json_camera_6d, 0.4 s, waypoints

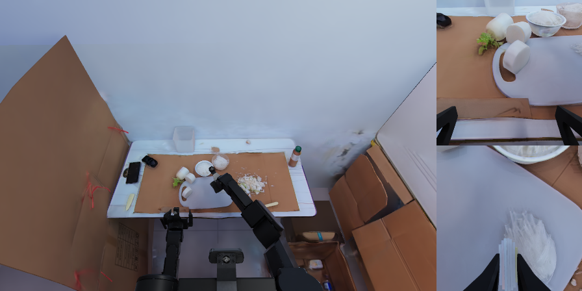R -8 237 1285, -25 34 91, 79 -46 39, 17. L -203 355 1179, 0 -44 90, 100 1 1, 99. Camera 1183, -1 -66 -75
{"right": {"position": [-0.008, 0.237, 1.285], "rotation": [-0.553, -0.819, 0.155, 0.795, -0.462, 0.394], "gripper": 0.017}, "left": {"position": [-0.203, 0.355, 1.179], "rotation": [0.015, -0.896, -0.445, 1.000, 0.014, 0.007], "gripper": 0.099}}

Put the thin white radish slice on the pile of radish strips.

{"right": {"position": [0.004, 0.234, 1.306], "rotation": [-0.542, -0.821, 0.180, 0.806, -0.447, 0.388], "gripper": 0.003}, "left": {"position": [-0.203, 0.355, 1.179], "rotation": [0.015, -0.896, -0.445, 1.000, 0.014, 0.007], "gripper": 0.099}}
